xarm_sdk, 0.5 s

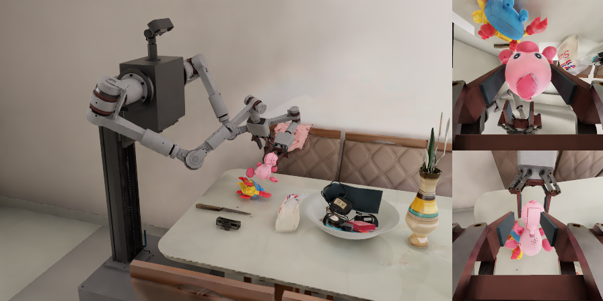R 465 182 245, 9 56 -82, 99 -16 0, 43. L 484 211 169, -19 -90 -39, 98 -18 -5, 64. Camera 944 -1678 926, -32 88 -34, 94 34 0
right.set_servo_cartesian([465.0, 181.9, 245.3, 180.0, -34.6, 80.9])
right.set_gripper_position(468)
left.set_servo_cartesian([484.4, 211.2, 169.2, -172.4, 66.7, 86.3])
left.set_gripper_position(692)

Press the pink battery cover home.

right.set_servo_cartesian([464.3, 182.6, 243.1, 179.7, -34.4, 81.1])
right.set_gripper_position(474)
left.set_servo_cartesian([580.5, 277.5, 202.2, -168.6, 26.0, 91.7])
left.set_gripper_position(238)
